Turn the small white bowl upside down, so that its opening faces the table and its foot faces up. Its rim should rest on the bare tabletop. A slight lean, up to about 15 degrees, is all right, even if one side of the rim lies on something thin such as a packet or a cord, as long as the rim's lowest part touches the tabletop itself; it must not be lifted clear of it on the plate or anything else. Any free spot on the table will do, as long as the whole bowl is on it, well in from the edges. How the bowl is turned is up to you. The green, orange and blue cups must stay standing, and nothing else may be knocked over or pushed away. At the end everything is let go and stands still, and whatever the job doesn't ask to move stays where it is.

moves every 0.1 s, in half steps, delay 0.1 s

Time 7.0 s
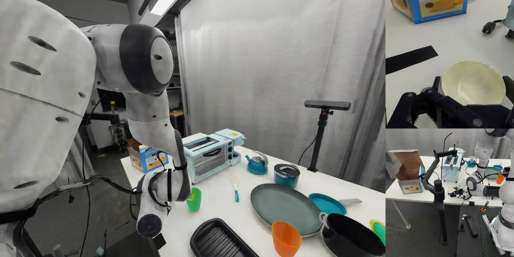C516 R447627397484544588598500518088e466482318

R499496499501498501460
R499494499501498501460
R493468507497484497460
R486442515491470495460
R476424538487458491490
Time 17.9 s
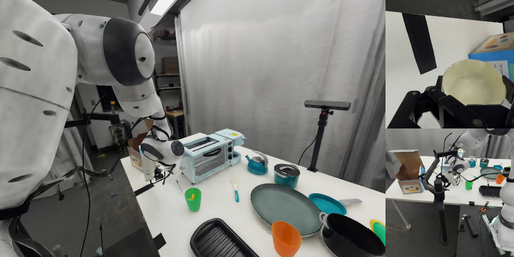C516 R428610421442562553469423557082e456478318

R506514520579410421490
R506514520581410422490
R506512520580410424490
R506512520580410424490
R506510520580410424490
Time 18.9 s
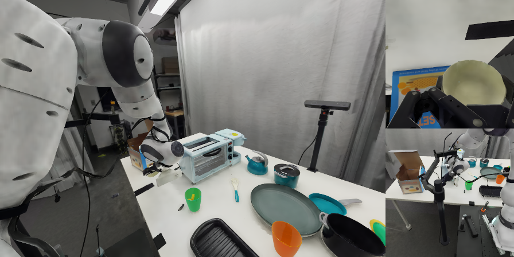C516 R428613420442563552427489432082e455479319

R509558525515486487490
R511550527508494491490
R512542528505498494490
R511536527504500496490
R512534525504500496490
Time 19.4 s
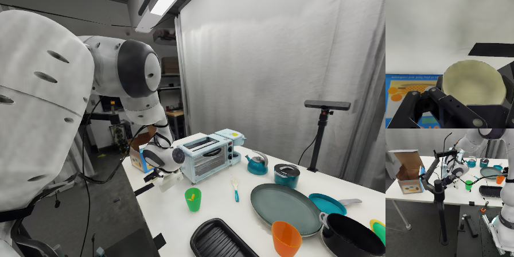C516 R427620420442563551433497426082e457484323

R514534524504500496490
R514534524503500494490
R514530524503500494490
R514526524
R515520522503502494490
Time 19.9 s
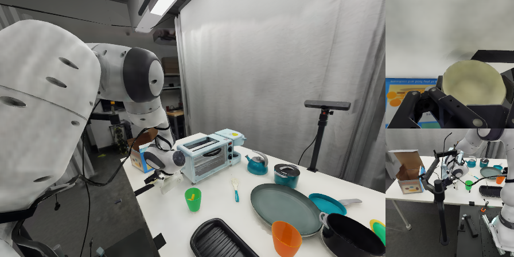C516 R427623420441563551433497426082e458486325

R513518521503502494490
R513518521503502494490
R515518519
R512516517
R509514511
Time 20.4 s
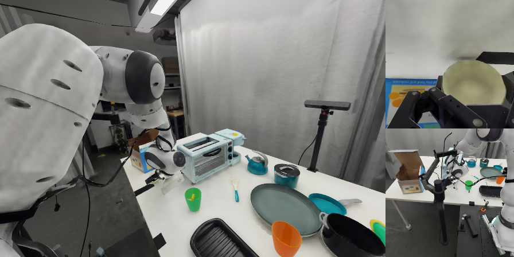C516 R428624422442563552432499426082e458487326

R503508506
R500506500
R497506497
R497506497
R497506497
R498506496
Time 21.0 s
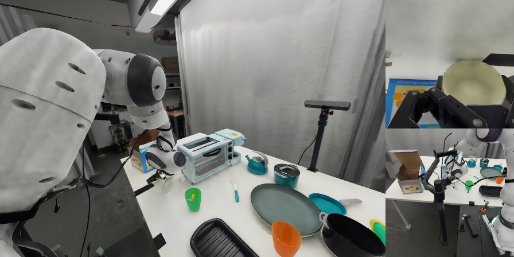C516 R429625423443563553432500427082e459488327

R498506496
R498506496
R498506496
R498506496
R498506496
R507512487
R515518481
R524522471
R531526464
R533528462
R537530458
R537530458
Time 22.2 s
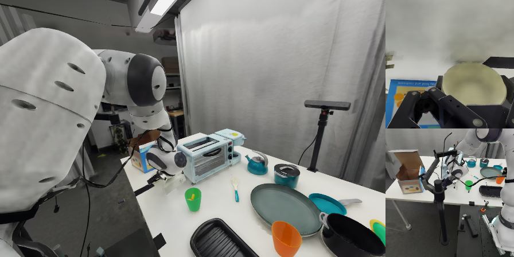C516 R431626422444563553432501427082e459488327

R531528461
R527522462
R519516468
R516510468
R515508470e504496496
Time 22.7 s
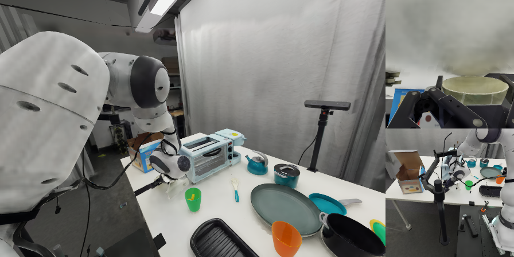C516 R435630419445565553432501427082e461490327

R515506470e503494494
R512502473
R505498477
R501494482
R499494483
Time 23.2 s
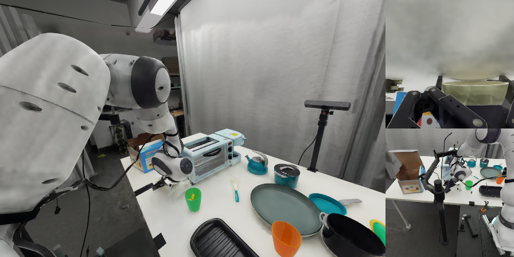C516 R437632417445565553431501427082e461490327

R499494483
R499494483
R499494483
R498494484
R497494486
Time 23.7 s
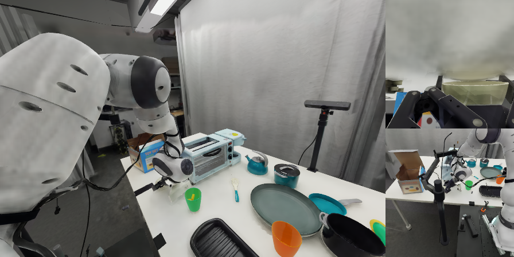C516 R437632417444564553432500427082e461490327

R497494489
R497494494
R497494500
R497494503
R499494504
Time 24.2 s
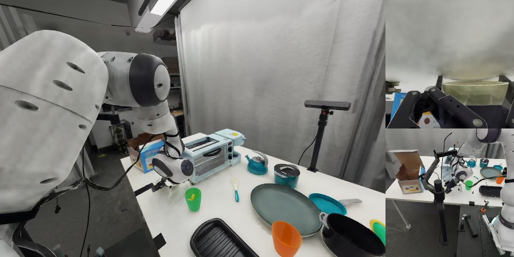C516 R437632415444564552432500427082e461489327

R499494504
R499494504
R499494504
R499494504
R499494504
R499494504
R499494504501498501514
R499494504500498500507
R499494504500498500507
R500494503
R500472503
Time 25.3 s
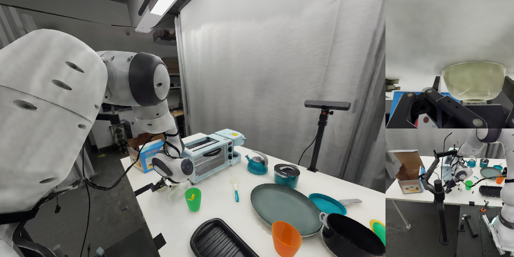C516 R437631415443564552433500426089e461488326

R501450501
R511414491
R519384480
R535366459
R549358442
